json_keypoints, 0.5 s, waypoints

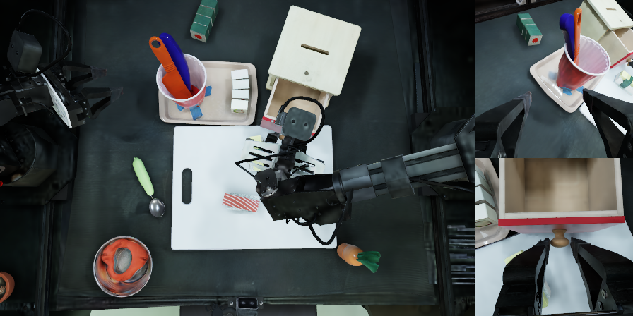R 28 -84 62, 61 -20 -77, -32 -95 -1, 24. L 131 258 135, 47 -76 -44, -69 -63 35, 60. Camera -99 17 713, 14 0 -99, -1 -100 0
{"right": {"points": [-45.3, -60.2, 153.7, 35.2, -63.3, 62.1, 21.1, -104.8, 61.6]}, "left": {"points": [74.3, 350.1, 188.0, 102.9, 233.1, 148.9, 158.4, 283.8, 120.5]}}

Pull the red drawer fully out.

{"right": {"points": [-47.4, -60.9, 153.4, 30.3, -71.3, 61.4, 20.7, -99.4, 61.2]}, "left": {"points": [74.5, 350.1, 188.1, 103.1, 233.1, 149.1, 158.7, 283.8, 120.7]}}
